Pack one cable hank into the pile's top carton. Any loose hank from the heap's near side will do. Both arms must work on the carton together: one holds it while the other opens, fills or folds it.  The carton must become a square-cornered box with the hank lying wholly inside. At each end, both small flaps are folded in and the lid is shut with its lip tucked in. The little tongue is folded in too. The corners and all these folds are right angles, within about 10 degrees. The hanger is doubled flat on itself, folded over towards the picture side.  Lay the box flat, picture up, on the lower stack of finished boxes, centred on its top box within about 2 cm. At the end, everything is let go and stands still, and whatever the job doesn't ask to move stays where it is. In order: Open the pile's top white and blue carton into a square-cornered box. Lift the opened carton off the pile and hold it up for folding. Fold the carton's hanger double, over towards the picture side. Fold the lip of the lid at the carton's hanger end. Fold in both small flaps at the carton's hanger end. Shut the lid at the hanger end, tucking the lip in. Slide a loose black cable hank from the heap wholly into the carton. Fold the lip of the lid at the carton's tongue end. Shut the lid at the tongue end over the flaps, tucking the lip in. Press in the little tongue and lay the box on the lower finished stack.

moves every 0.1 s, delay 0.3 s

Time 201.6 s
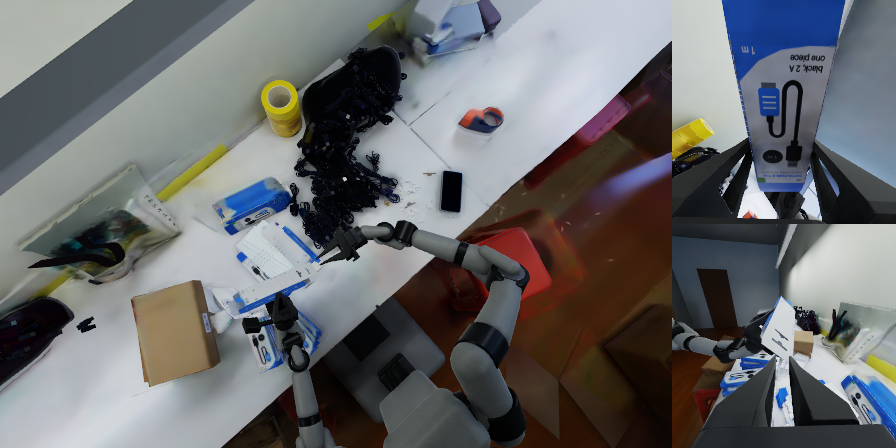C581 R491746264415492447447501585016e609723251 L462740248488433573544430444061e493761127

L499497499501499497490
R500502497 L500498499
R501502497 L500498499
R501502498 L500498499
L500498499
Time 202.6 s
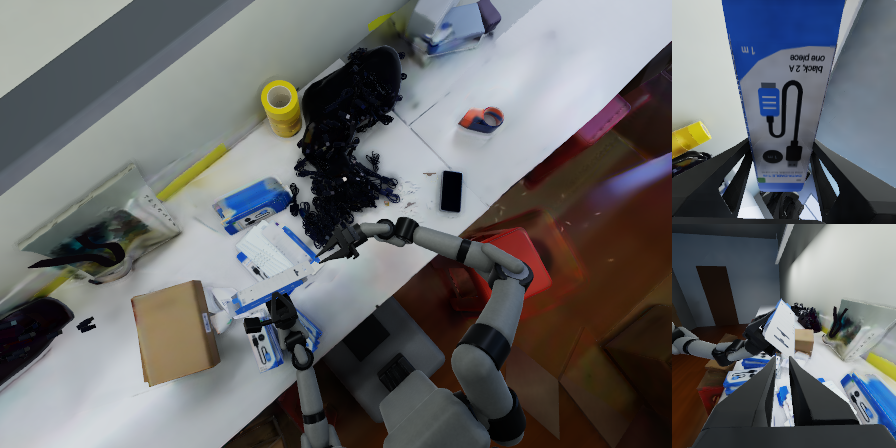C581 R491744264416496446446503584016e609721252 L461739249480433571539428443061e496763128

R498499499511502509500
R496497497522504519500
R494499494531507525500
R494502493535509528500
R494500494529507523500
R493500494521505516500
R492496494512502508500
R491494494503501503500
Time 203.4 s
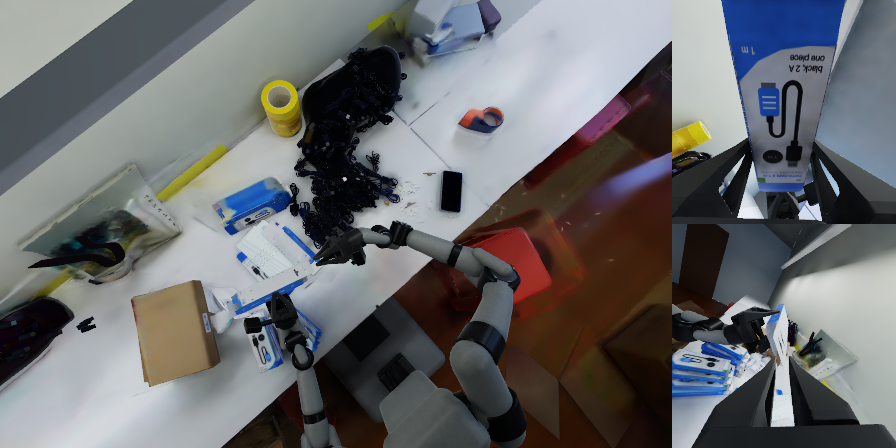C581 R489743263413489452464447577016e606730249 L461739249480433571539428443061e496763128

R492496496
R493498496
R496499499501499501492
R498499500501499501492
R498496503501500500489
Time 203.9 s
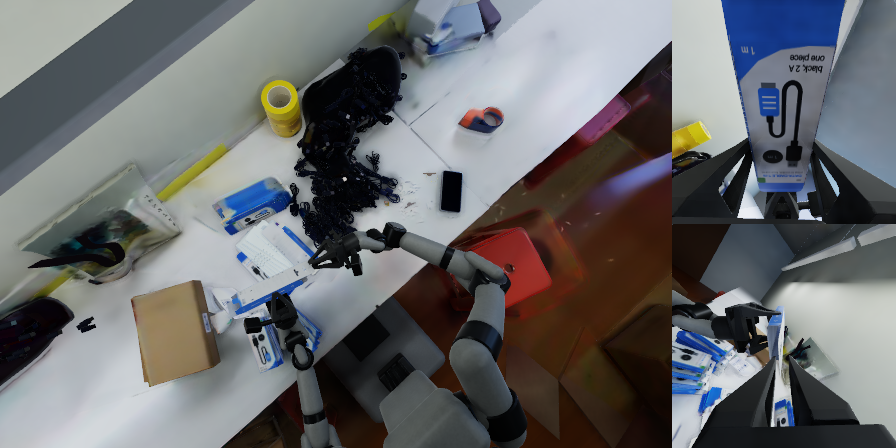C581 R485742261412487454473435571016e602735248 L461739249480433571539428443061e496763128

R497491505502499501495
R495490506
R493489505
R493489503
R492490502
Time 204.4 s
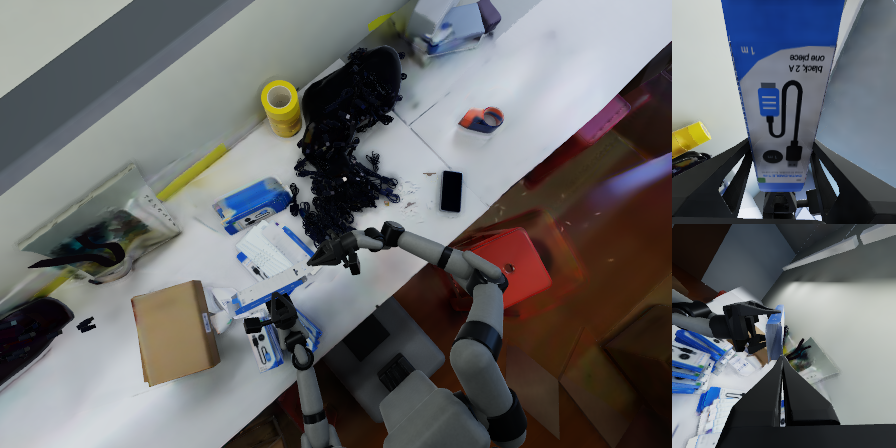C581 R484742262412488453472434570000e601735248 L461739249479433571539427443061e496763128

R497493502500500501514
R501496501500500501508
R507499504501500501509
R511500506
R510496510
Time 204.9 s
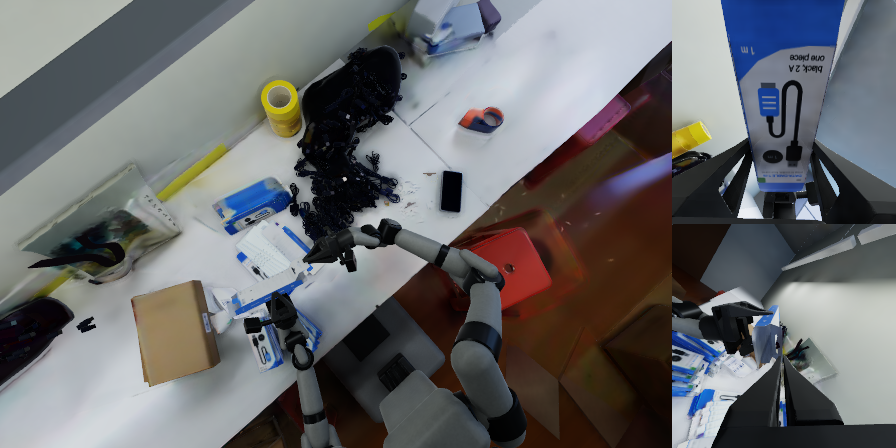C581 R482740263412487453472434570006e599735249 L461739249479433571539427444061e496763128

R507493512
R501490510
R496488507
R491490501
R488493495
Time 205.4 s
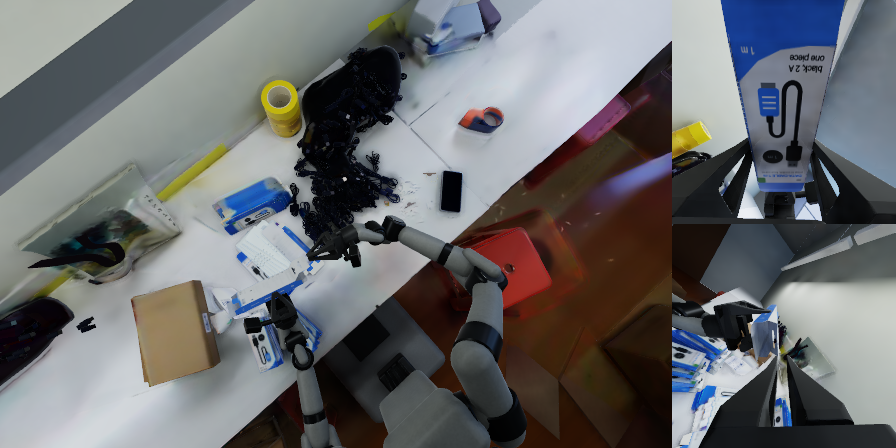C581 R485739266412487453472435570011e600734249 L461739249479433571539427444061e496763128

R492502489
R497509485
R496510482500499500511
R495512483500499499511
R491505486501500500514
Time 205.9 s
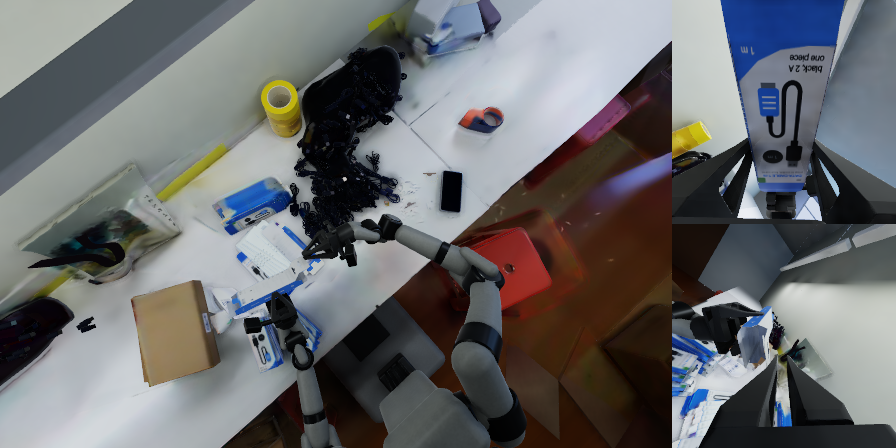C581 R482736266412486454474433570011e598733250 L461739249479433571539427444061e496763128

R488499488501500501509
R486498488500499501508
R486499490
R491502489500499500496
R496504489 L504501502
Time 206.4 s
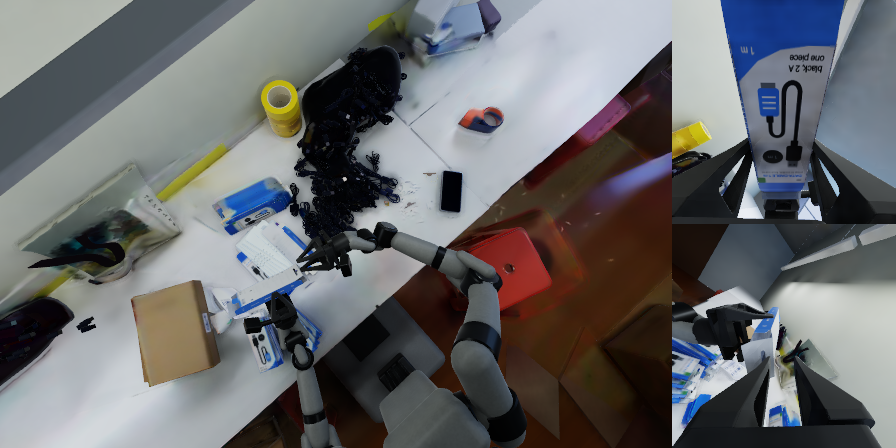C581 R478739260412487454473434570029e597736248 L460739248479433571539427444061e496763128

R499503490501499500486 L506501502
R500503491501499500489 L506501502
R499501493500499501486 L506501502
R499501494500500502492 L506501502
R499500494500500502491 L506501502
